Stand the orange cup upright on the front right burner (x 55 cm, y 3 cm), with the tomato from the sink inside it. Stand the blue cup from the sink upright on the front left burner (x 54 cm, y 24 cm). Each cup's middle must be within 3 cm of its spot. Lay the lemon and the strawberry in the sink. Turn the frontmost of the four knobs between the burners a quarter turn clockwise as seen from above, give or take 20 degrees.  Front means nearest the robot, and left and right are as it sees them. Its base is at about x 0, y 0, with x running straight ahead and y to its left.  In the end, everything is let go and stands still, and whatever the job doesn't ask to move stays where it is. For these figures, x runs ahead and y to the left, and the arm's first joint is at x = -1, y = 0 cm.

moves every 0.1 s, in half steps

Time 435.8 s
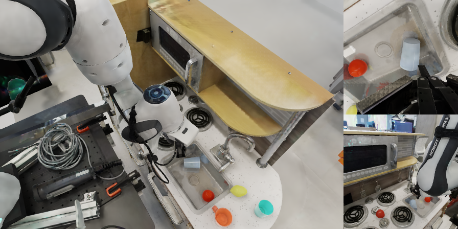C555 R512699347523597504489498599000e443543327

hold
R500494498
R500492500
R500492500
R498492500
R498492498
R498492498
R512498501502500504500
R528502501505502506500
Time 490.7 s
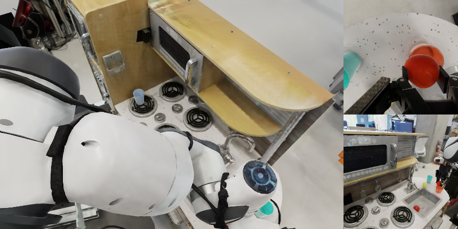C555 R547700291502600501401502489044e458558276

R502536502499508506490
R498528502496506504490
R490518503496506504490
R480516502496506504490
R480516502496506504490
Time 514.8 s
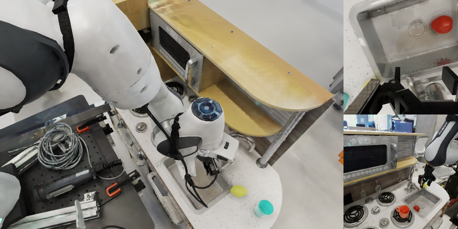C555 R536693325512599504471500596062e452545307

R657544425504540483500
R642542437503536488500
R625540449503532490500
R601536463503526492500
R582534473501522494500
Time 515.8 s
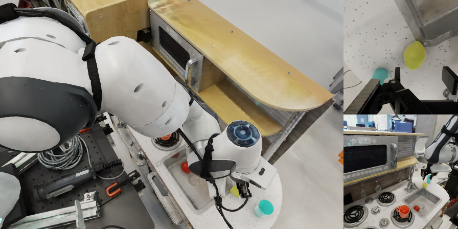C555 R559695314520598502490500599062e457558303

R510522499
R510522499
R510522499
R508520499
R506516499
R504508502
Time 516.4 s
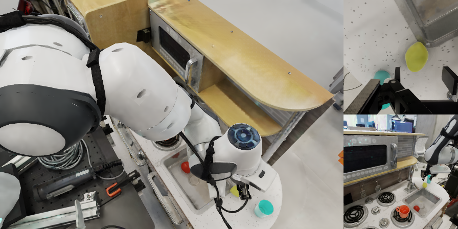C555 R559697313520598502492500600062e458560303

R504502502
R502496504
R500494502
R498496500
R496498498
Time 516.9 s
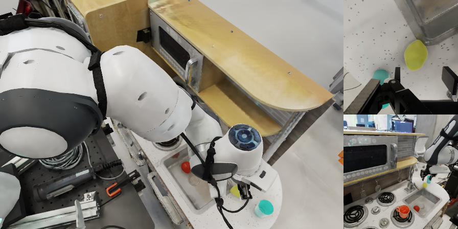C555 R560698314521598502493499600062e458561303

R496498498
R496498498
R496498498
R496498498
R496498498
R496498500
R496498500
R496498500
R496498500
R496498498
R496498498
R512518501
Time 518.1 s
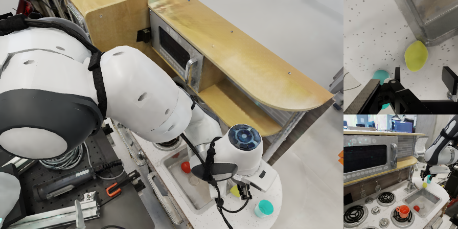C555 R560698313520598502492499600062e459562303

R528536501
R532554501
R538572500
R536574500
R532570503
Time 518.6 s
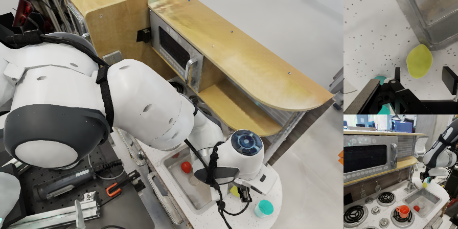C555 R561705313519598502492500600062e460568302

R531558505
R527548505
R523538506
R519532504
R510524503
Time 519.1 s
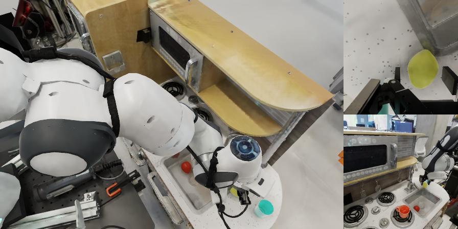C555 R562711313519598502492500600062e460575302

R504518502
R504514502
R506512501
R506512501
R506512501
R506512501
R506512501
R506512501500500496460
R508508501500500496460
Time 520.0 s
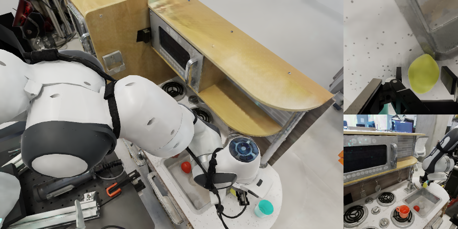C555 R562712313519598502492499600054e460576302

R510504501499500494460
R510502503500500496460
R508502501500500498460
R504502502500500498460
R502502502500500500460
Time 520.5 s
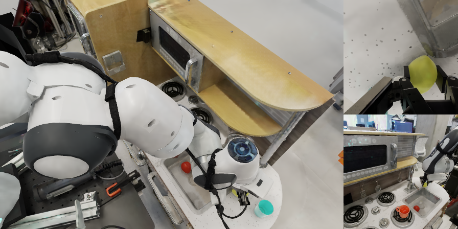C555 R563713313521598502492499600040e460576302

R500502500500500500460
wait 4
R480482500
R464460500
R447446510
R430430519
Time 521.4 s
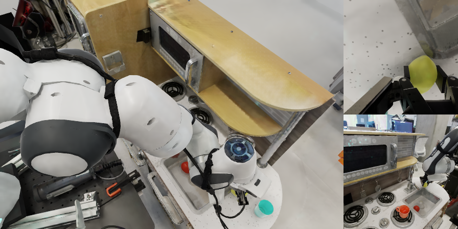C555 R561711314522597502492499600040e460574303

R428430524
R430436523
R445452512
R460464500
R477474494
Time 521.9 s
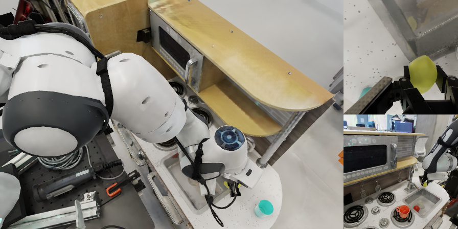C555 R555706318521598503492499600040e459565305

R489478493
R493478493
R493478493
R493478493
R493478493
R491480493
R489486495
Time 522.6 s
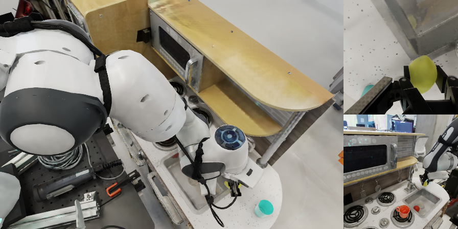C555 R555704317522598502492499600040e458563305

R490492497
R492496499
R494500501
hold
hold
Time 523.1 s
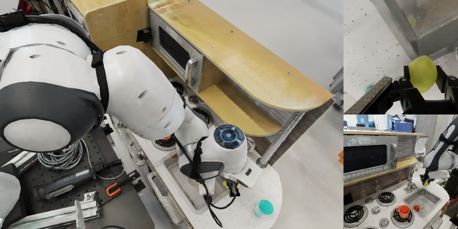C555 R553703317521598502492500600040e458561305

hold
hold
hold
hold
hold
hold
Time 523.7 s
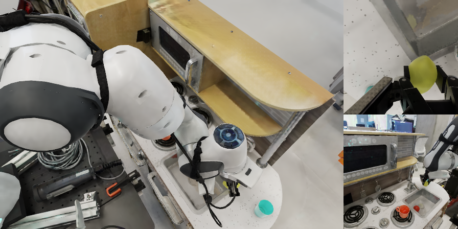C555 R553703317521598502493499600040e458561305

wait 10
R486506497
R470506497
R438524498
R407540500
R412566523
R428586544
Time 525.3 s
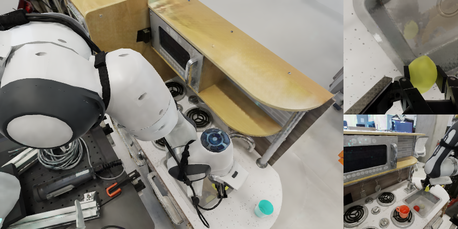C555 R543711318518598502492500600039e458562307

R460586556
R486584558499502494490
R504570542499502492490
R517558526501502492490
R517546512501502492490
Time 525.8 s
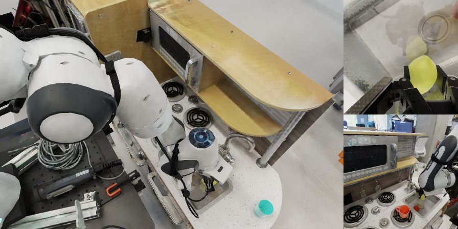C555 R537724327517599501491500600039e458572314

R517538504501504492490
R512530501501504492490
R508524501501504492490
R504516502503502492490
R502512502503502494490
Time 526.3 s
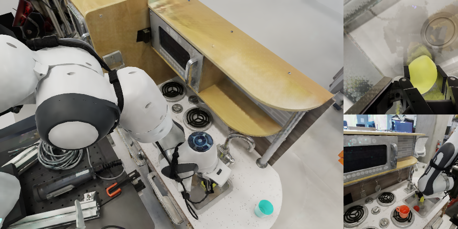C555 R538729326518598501491501600039e458577314

R498508500501502494490
R492506501501502494490
R492506501501502494517
R492506501501502494517
R492506499501502494517
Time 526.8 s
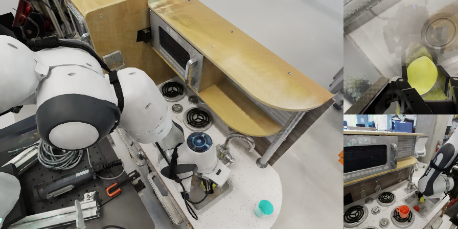C555 R537729326519598501491501600050e458578314

R492504501501502494511
R494502501
hold
R500496502
R502494500
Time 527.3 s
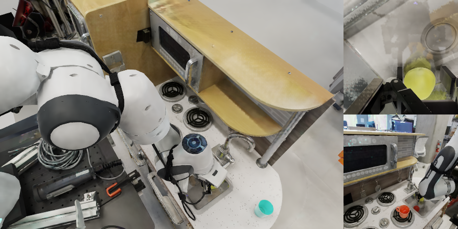C555 R537730326521598501492500600057e458578314

R502494500
R500496500
R500496500
R500496500
R500496500
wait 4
R496500498
hold
hold
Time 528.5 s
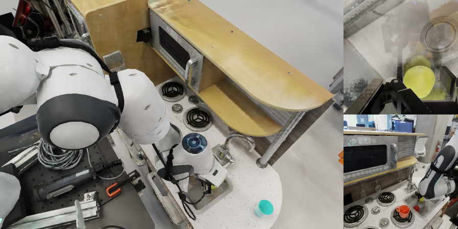C555 R537730326521598501492500600057e458577314

hold
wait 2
R483482496
R467462491
R461424490501494506500
R463392490501490508500
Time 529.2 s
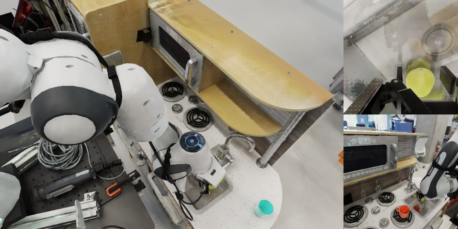C555 R534725325520598501492501600057e457571314

R467360489499480514531
R464342486500474522531
R464338484499470526528
R464340484499468526519
R466362485498472522510
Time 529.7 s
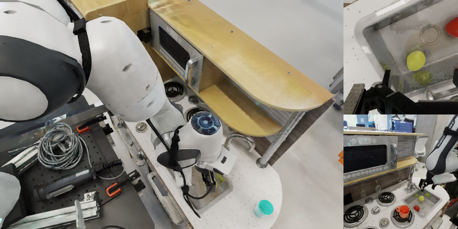C555 R530699322508600500478501598087e453548308

R469384491498474518500
R476416497499478514500
R482438500501482512500
R502466504501488508500
R521486508502492504500
